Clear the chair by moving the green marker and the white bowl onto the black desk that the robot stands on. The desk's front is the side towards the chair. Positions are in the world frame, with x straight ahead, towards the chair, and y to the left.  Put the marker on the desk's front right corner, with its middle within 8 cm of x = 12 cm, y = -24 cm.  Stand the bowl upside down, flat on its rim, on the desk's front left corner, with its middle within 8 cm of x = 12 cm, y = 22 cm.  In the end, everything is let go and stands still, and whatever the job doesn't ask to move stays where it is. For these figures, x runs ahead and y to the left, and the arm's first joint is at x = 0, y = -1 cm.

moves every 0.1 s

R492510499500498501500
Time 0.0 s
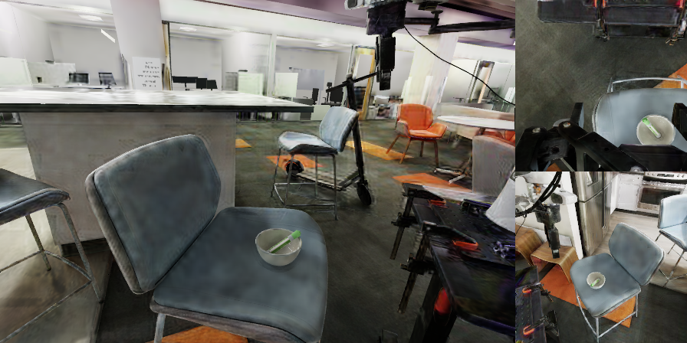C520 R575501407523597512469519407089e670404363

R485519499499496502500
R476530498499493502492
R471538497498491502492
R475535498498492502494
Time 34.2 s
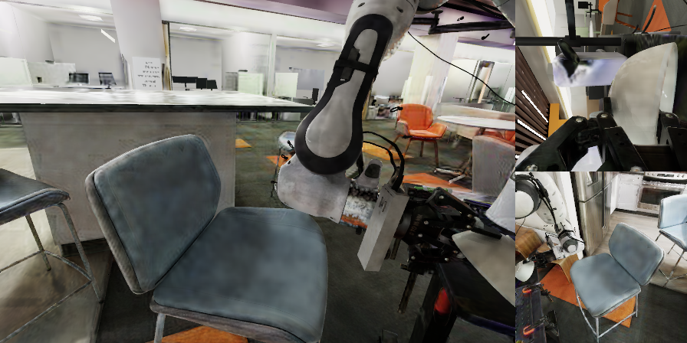C520 R596556332591513462488599505042e585443386

R510525508513497531525
R514528508512496529532e534451480
R516531507512496527523
R511524509509496521525
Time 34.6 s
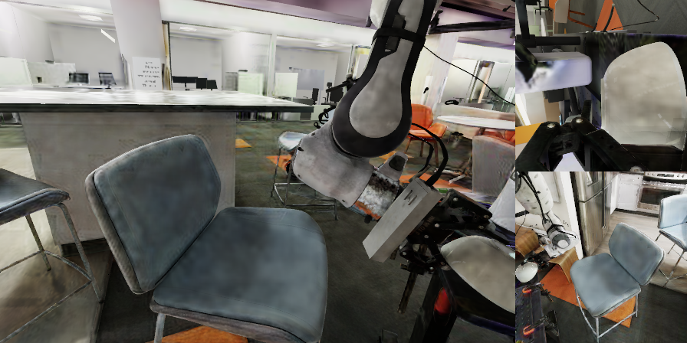C520 R598563332586538465465593514078e592432381

R504517510507497516516
R494512513504498510507
R487512514502499505500
R487511514502499504500
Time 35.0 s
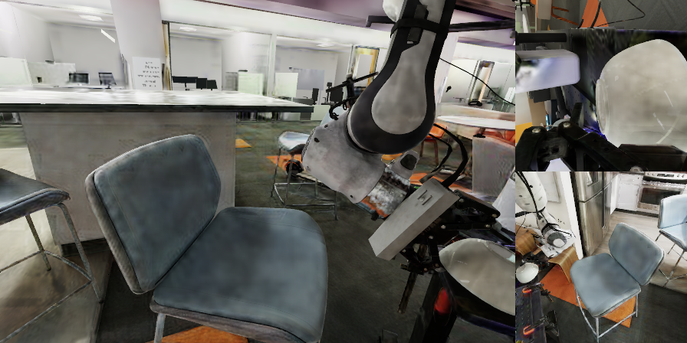C520 R598564333583544467459590516089e594429379

R486514513500499499500
R486515511498498495500
R486516510497498493500
R487516509497498494500
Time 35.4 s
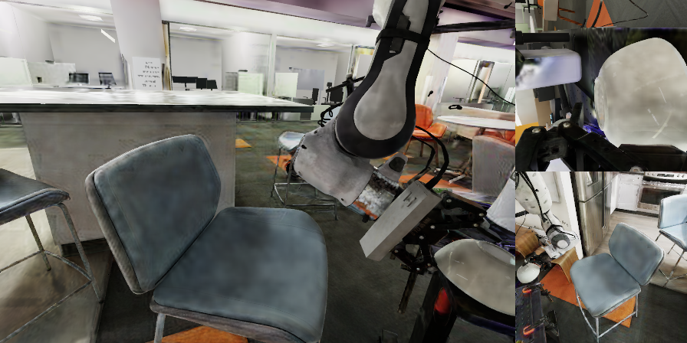C520 R596565334585540466463592515089e591432381

R488518509497498492500
R489517509496498491500
R489517509496498490500
R490518508497498491500
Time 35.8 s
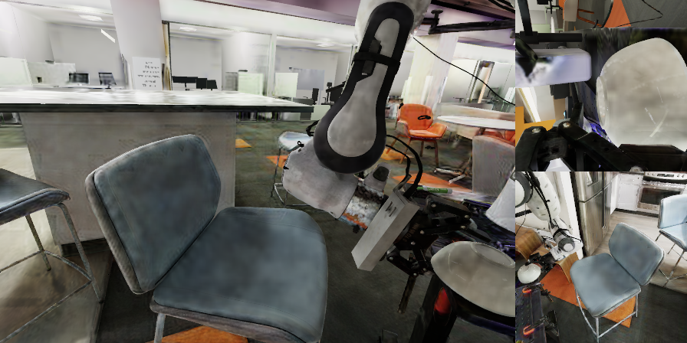C520 R595566335589529464474596511089e586440382

R491520508498498495500
R493521507
R494521506
R495522506501498503500
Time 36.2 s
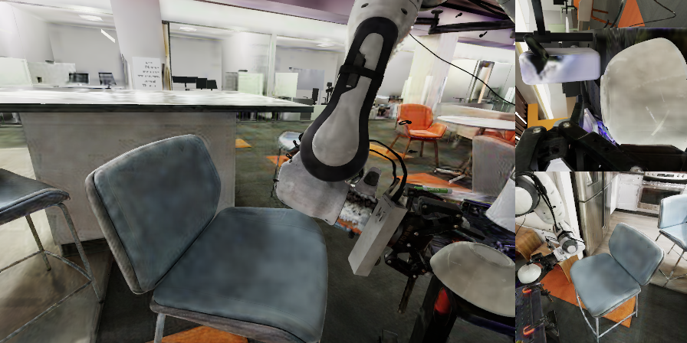C520 R594565335591522464479597508089e584444383

R495522506502498504500
R495522506502498504500
R495522506502498504500
R495522506502498504500
R495513505502498504500
R494504505502498504500
R495504504502499503500
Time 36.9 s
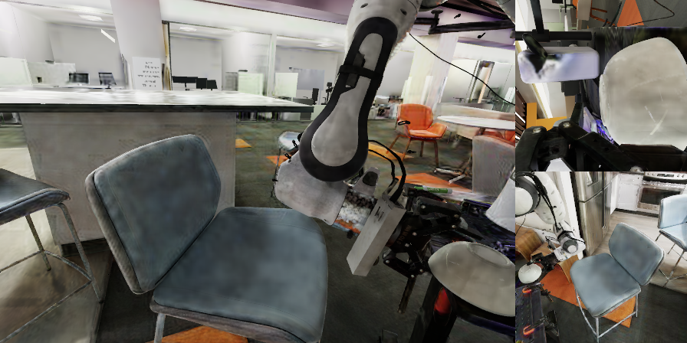C520 R593566336591523464479597508089e583444383

R495503503502499503500
R496506503502499503500
R496508503502499503500
R497511503502499503500
R498513503
R498513503
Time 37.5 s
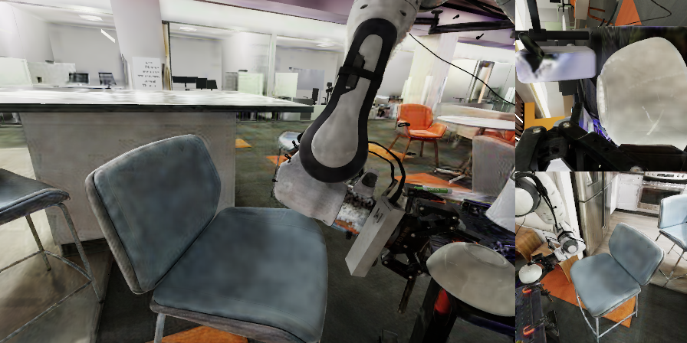C520 R593567336590524465478597509089e583445384

R498514502
R498515502
R498513502
R498510503
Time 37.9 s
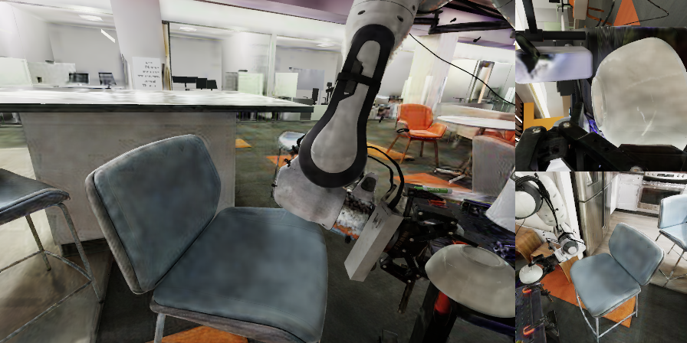C520 R593569336590524465477597508089e582446384

R498508503
R499507503
R498506502
R499504501
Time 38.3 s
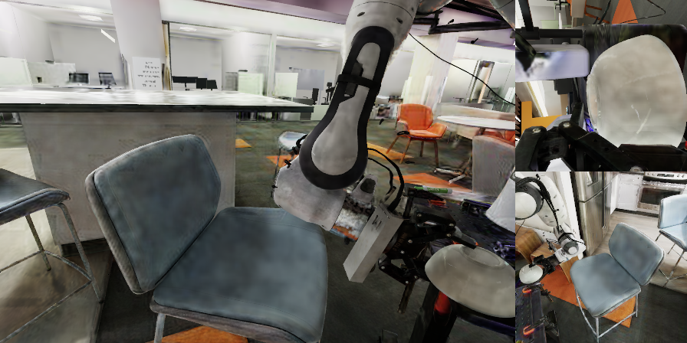C520 R593571337590526466476597509089e582447384

R499502500
hold
hold
hold
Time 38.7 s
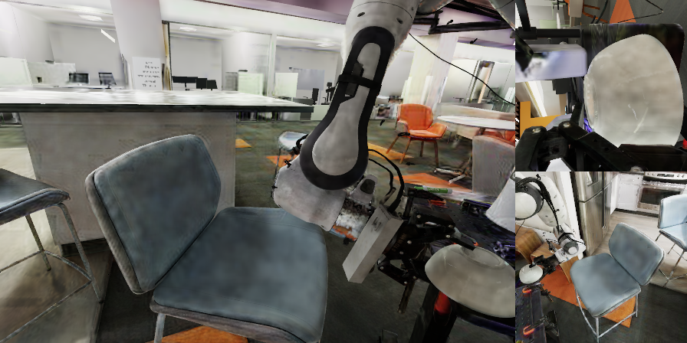C520 R593571337590526466476596510089e582447384

hold
hold
hold
hold
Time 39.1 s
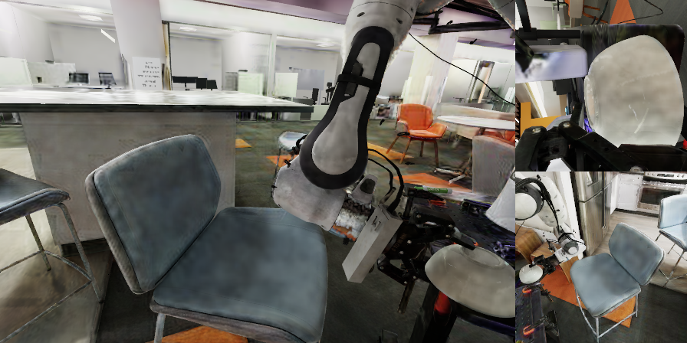C520 R592571337590526466476596510089e582447384

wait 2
R492502503
R483504507
R472506511
R468506513
R473503512
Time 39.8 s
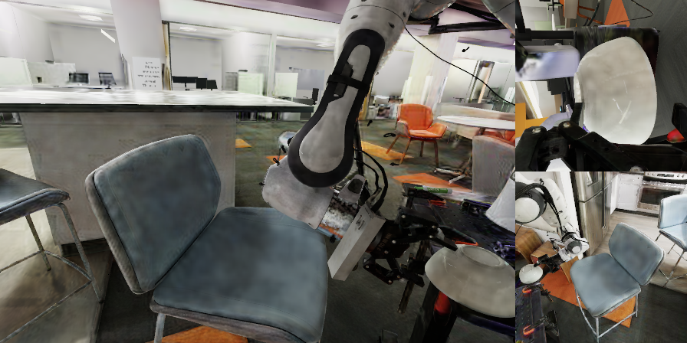C520 R586573339589529466473596510089e581450385

R477503512499500497500
R480502511499499496500
R483501510499499496500
R484500508499499497500
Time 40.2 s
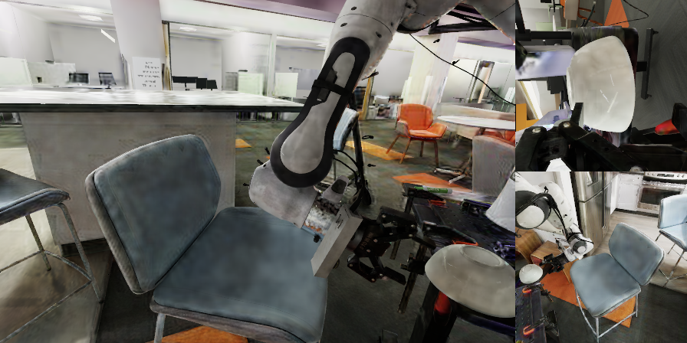C520 R579575341589528465474596510089e579454386

R490499506499499497500
R492498506500499497500
R493498506500499497500
R492497507500499497500
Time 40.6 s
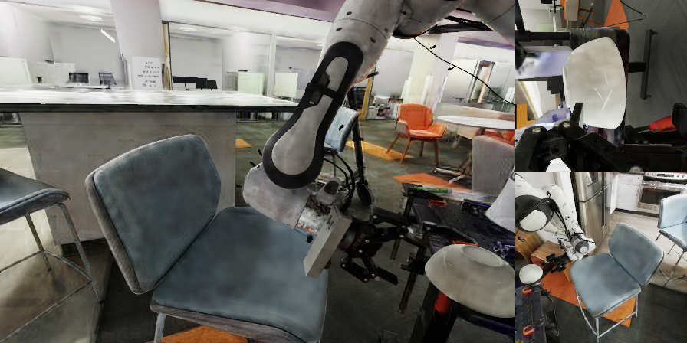C520 R577576342589528465474596510089e578457387

R491497507500499497500
R491498507500498497500
R493497506
R496497505
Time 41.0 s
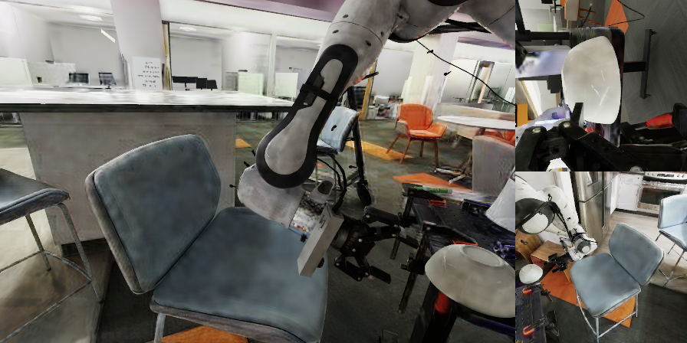C520 R574576343589528465474596510089e578458387

R499497503
R500496503
R501495503
R501496503
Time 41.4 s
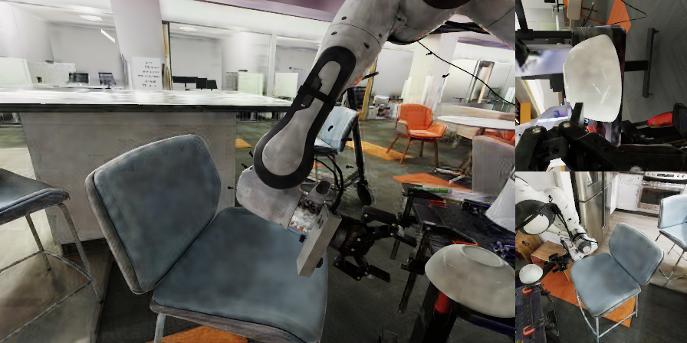C520 R574575344590526465476597510089e577459387

R500498501
hold
hold
hold
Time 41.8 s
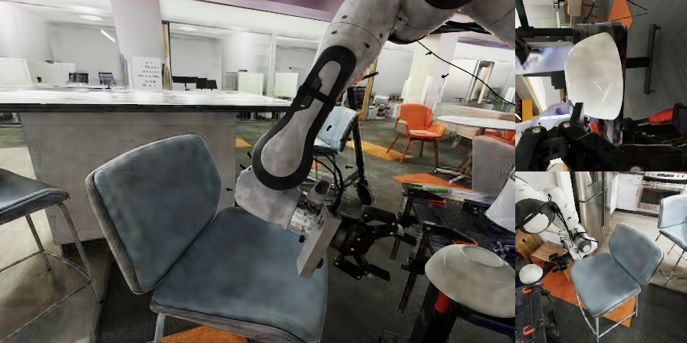C520 R574575344591526467476597510089e577459385

hold
hold
hold
hold
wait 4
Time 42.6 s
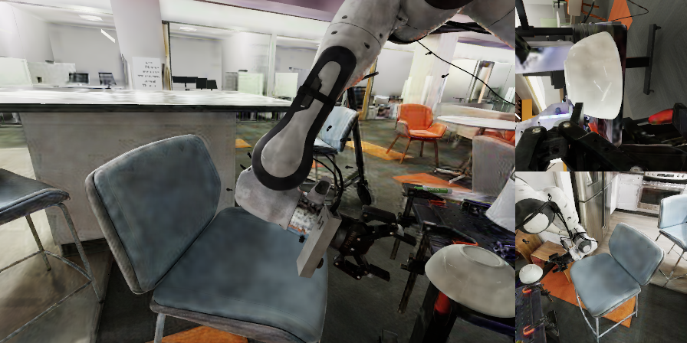C520 R574575344591526467476597510089e577459385

hold
hold
hold
hold
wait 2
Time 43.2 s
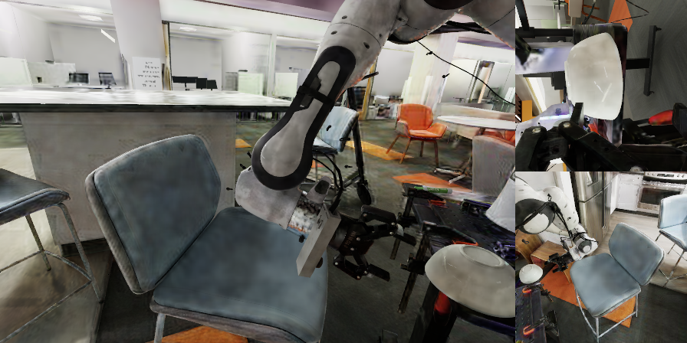C520 R574575344591525466476597510089e577459385

hold
hold
hold
hold
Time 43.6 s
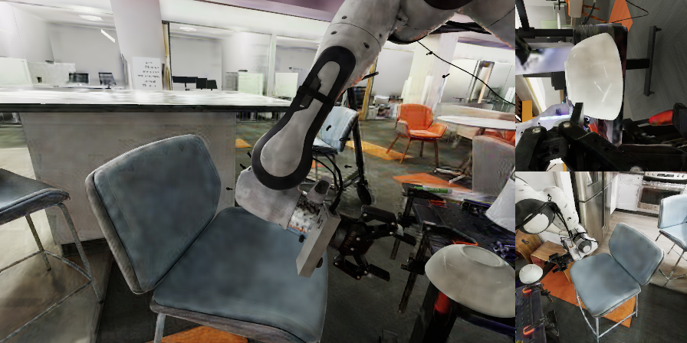C520 R574575344591525466476597510089e577460385

done
